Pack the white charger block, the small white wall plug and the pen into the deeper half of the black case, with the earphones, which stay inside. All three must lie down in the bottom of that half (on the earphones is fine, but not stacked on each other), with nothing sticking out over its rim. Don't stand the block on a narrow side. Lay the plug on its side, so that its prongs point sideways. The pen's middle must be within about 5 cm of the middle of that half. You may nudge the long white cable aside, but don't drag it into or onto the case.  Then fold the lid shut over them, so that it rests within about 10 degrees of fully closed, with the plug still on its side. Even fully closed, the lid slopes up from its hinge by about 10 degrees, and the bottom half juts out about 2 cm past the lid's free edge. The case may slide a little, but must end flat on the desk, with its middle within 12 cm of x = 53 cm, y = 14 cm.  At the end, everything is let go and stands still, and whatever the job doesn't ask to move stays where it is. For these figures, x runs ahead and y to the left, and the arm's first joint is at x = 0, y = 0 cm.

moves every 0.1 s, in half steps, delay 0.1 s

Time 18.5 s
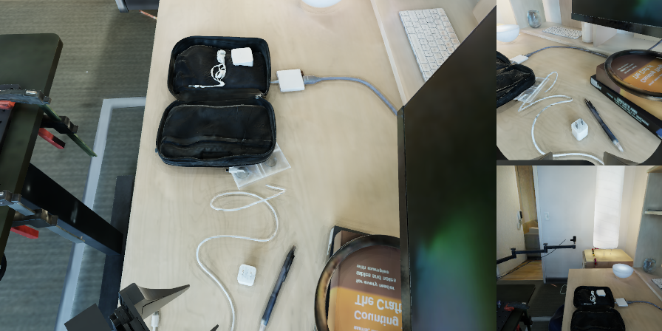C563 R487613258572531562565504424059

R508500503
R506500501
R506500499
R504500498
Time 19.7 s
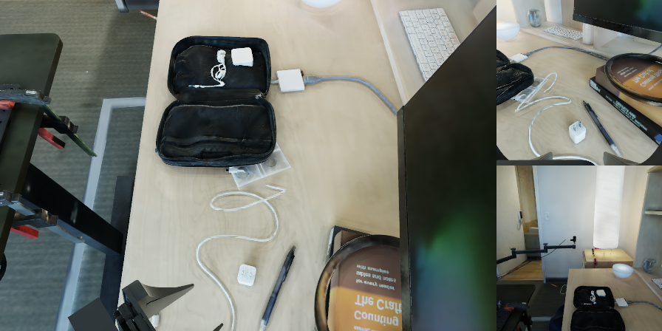C563 R488613258572530562565501424059

hold
hold
R507498507501500498500
R515498514502502497500
R532498527505504492500
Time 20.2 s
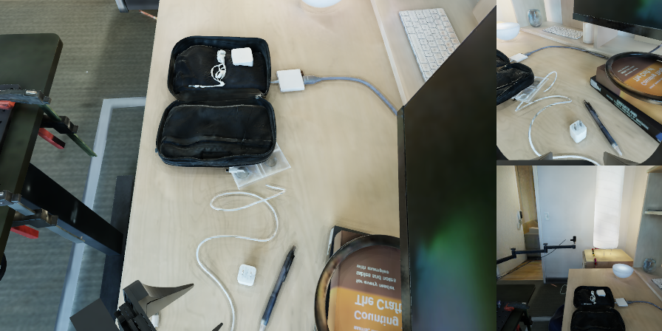C563 R488616259572530563565503424059

R551484536506506487500
R571452537502508478500
R589420532497508467500
R592416519494510464500
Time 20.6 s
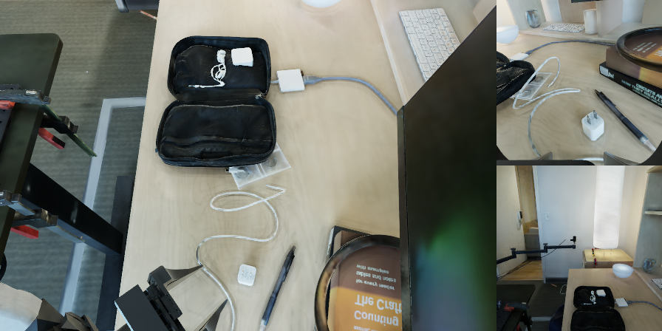C563 R491627269572526564563514423059

R588428510493512462500
R565454498493510470500
R547484489493510477500
R531516484494510487500
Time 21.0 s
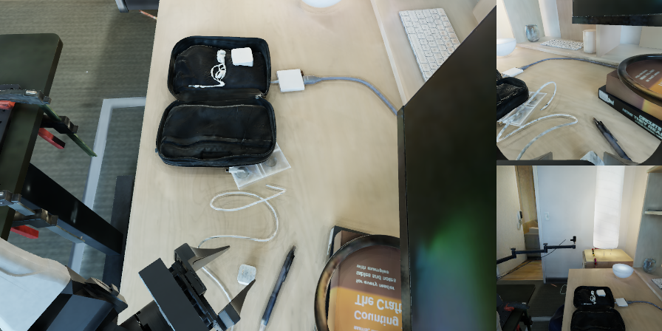C563 R501621273576516563563504422059

R518550486497510493500
R511572490500508500500
R510574492499508502500
R512544489497506501500
